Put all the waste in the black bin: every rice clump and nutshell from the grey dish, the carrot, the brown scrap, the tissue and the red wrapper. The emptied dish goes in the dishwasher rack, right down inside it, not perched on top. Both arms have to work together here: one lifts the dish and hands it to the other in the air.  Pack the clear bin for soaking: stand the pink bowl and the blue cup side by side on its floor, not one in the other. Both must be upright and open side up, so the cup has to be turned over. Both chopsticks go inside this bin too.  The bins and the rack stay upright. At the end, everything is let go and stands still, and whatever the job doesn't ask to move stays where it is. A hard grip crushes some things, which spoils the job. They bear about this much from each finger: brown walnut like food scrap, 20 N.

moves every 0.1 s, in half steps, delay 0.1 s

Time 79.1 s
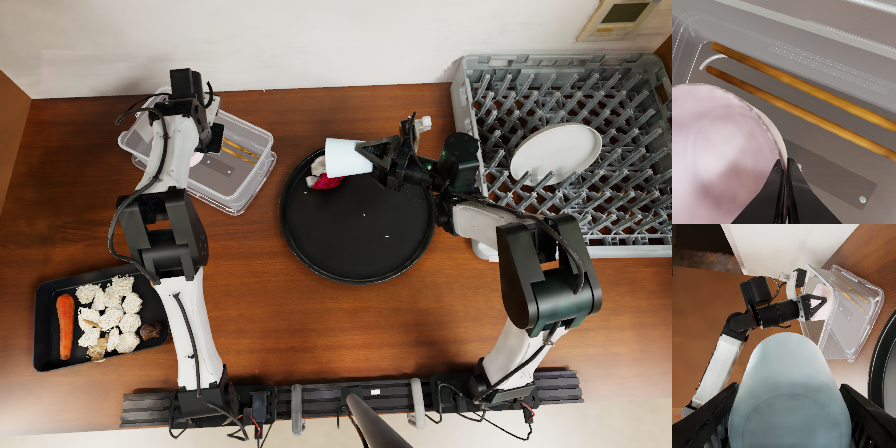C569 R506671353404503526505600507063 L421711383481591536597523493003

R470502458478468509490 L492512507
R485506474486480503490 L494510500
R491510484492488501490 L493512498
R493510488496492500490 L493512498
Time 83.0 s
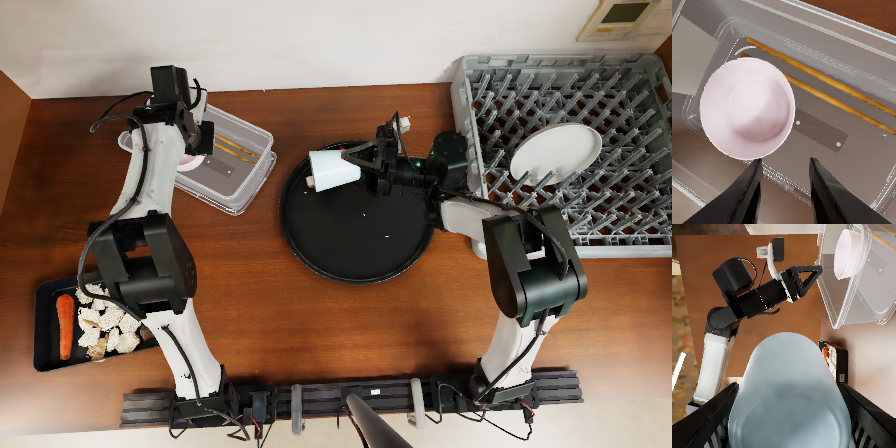C569 R502671348401501513501600498063 L424691370484588544599517503031

L576460431532484451500
L584454430534484445500
L595454426535484437500
L604460420534486428500
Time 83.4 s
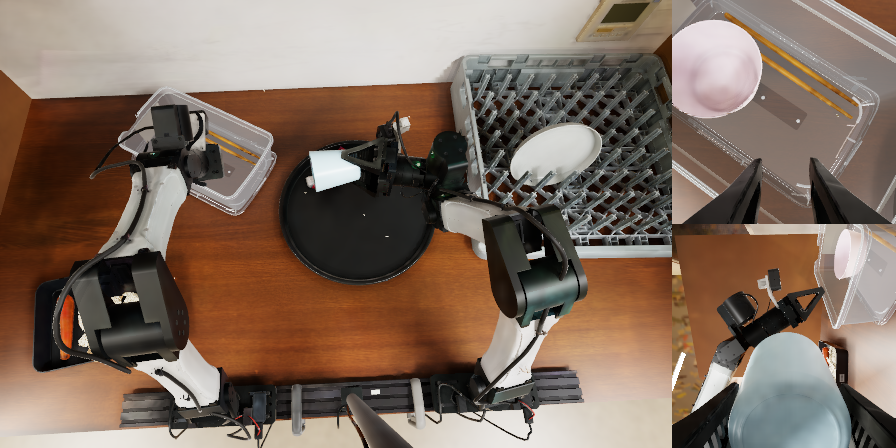C569 R502671348401501513501600498063 L433691358498582557599492515031

L610466420529488415500
L616468424527492405500
L617466436523496396500
L616466441519500391500
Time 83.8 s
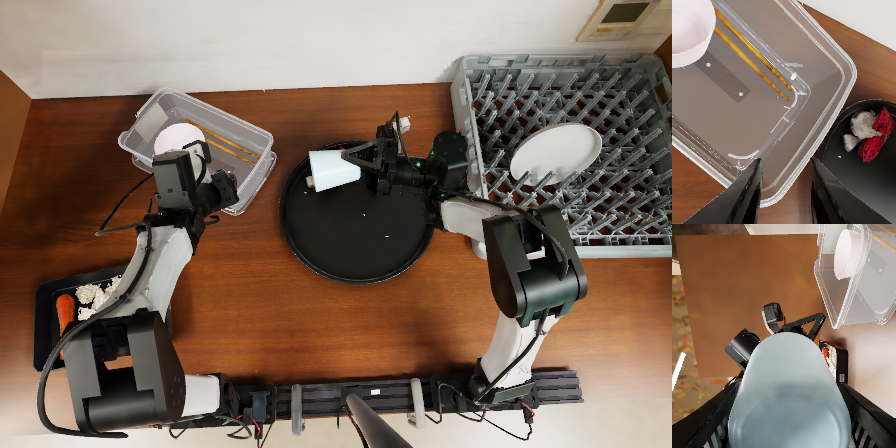C569 R502671348401501513501600498063 L447690347523565572585451517031

L610460452512506390500
L601456458508512389500
L596444464502524392540
L594448465493538395540
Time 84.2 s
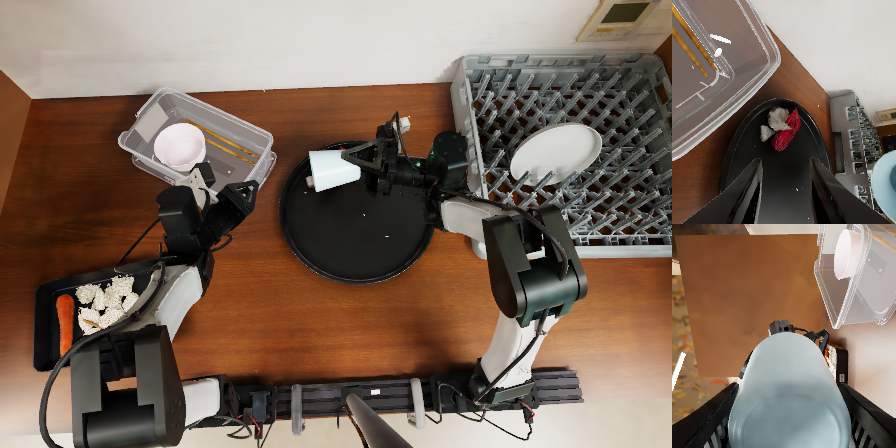C569 R502671348401501513501600498063 L460683343550532581549413504052

L589448458485552407540
L585440449481562419522
L569444447483556442510
L557460449482548460500
